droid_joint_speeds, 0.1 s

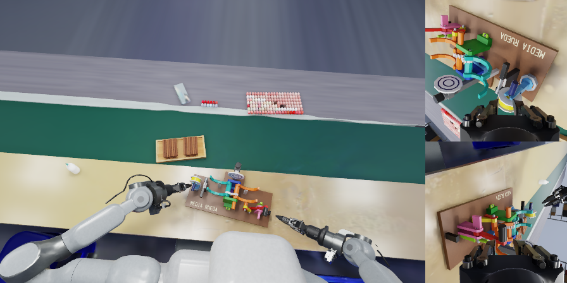R joints -11 -30 -65 124 -61 32 34, 253 -248 191, 40 78 -48, 8 50 86, 34. L joints -7 0 55 -135 38 -20 31, 364 163 183, 39 -52 -75, -8 80 -60, 27. Camera 69 37 1256, 44 2 -90, 8 -100 1

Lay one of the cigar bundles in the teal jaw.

[0.00, 0.00, 0.00, 0.00, 0.00, 0.00, 0.00, 0.61, -0.18, -0.24, 0.07, 0.29, -0.12, -0.13, 0.16, 0.68]
